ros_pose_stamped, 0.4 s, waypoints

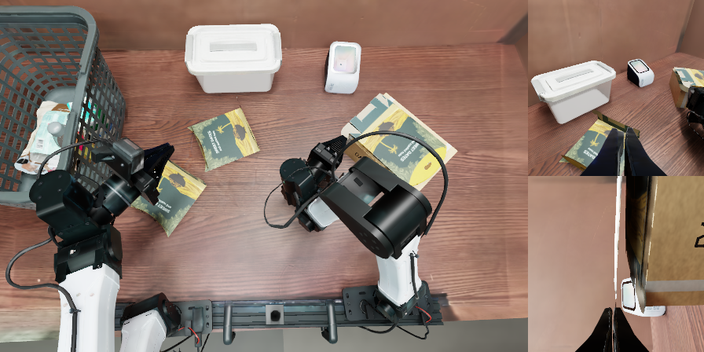R 372 -188 107, 70 -72 -1, 2 3 -100, 1. L 306 189 266, 73 -66 -14, -67 -74 1, 0. Camera 60 29 792, 33 -3 -94, -8 -100 0
right_pose: {position: {x: 0.3722, y: -0.1876, z: 0.1074}, orientation: {x: -0.257, y: 0.663, z: -0.647, w: 0.276}}
right_gripper: {position: 0.0008}
left_pose: {position: {x: 0.3060, y: 0.1890, z: 0.2656}, orientation: {x: 0.708, y: -0.266, z: 0.609, w: 0.240}}
left_gripper: {position: 0.0000}

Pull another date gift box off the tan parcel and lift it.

right_pose: {position: {x: 0.3490, y: -0.1639, z: 0.1025}, orientation: {x: -0.373, y: 0.627, z: -0.592, w: 0.342}}
right_gripper: {position: 0.0000}
left_pose: {position: {x: 0.3058, y: 0.1888, z: 0.2654}, orientation: {x: 0.708, y: -0.266, z: 0.608, w: 0.240}}
